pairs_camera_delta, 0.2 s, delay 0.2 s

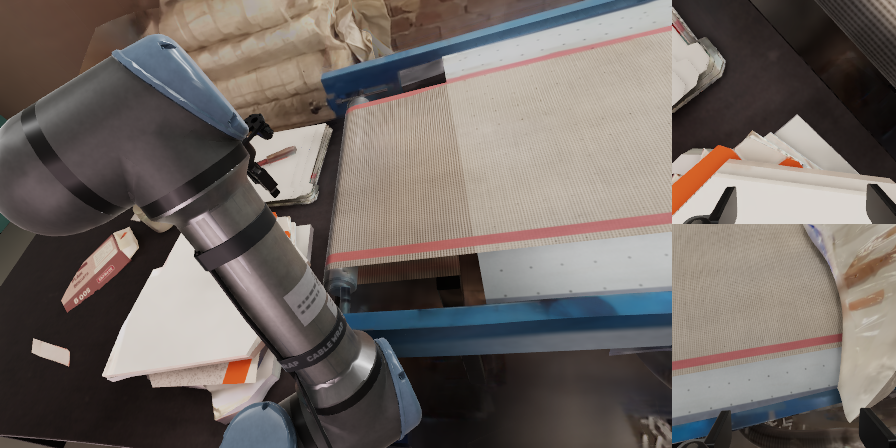R 541 -135 240, 46 14 88, 89 -1 -46, 88. L -175 -92 1022, 38 52 76, 64 45 -63, 87. Camera 899, -35 -59 -73

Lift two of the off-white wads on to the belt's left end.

L: position x=+26 y=+59 z=+98 rotation rx=-1.6 ry=+4.1 rz=+8.2
